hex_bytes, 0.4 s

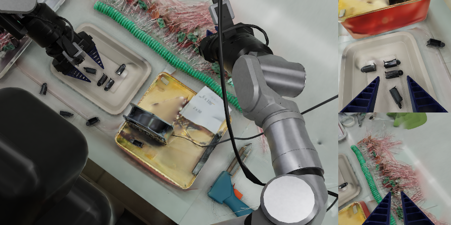R 103 978 371, -29 71 64, 91 1 41, 19. L -203 1152 314, 58 66 -47, -70 11 -71, 50. Camera 1197, 0 98 17, 100 0 0

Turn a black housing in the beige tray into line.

800800800800800800D087B78137A870E574A8E826
